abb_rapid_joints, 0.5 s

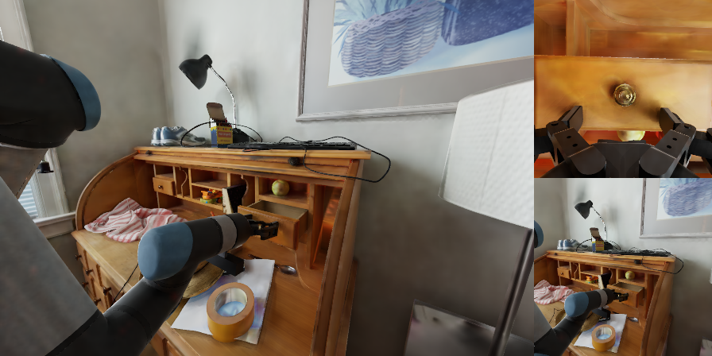R joints -246 -45 105 -212 -27 155, 586 -439 216, 98 0 -22, 0 100 0, 85. Camera 196 -695 436, 83 52 -19, 53 -85 1
MoveAbsJ [-245.7,-45.3,105.4,-212.0,-27.2,154.7], vmax, fine, tool0;
g_MoveTo 84.8;

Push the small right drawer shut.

MoveAbsJ [-241.6,-42.7,99.6,-211.9,-30.8,158.3], vmax, fine, tool0;
g_MoveTo 84.6;
